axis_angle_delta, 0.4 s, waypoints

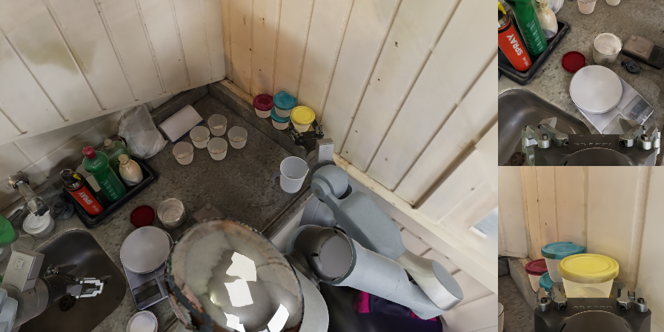R 338 -600 360, 79 -57 -21, -59 -81 0, 67. L 370 153 398, 24 -44 -87, -88 -48 0, 93. Camera -56 53 1200, 38 -40 -83, -72 -70 0

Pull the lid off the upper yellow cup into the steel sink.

right position: 0.4 3.0 1.3; rotation: 0.02 -0.07 1.00 6.5; gripper: 2.6
left position: 0.0 0.0 0.0; rotation: -0.77 -0.43 -0.46 0.2; gripper: 9.2
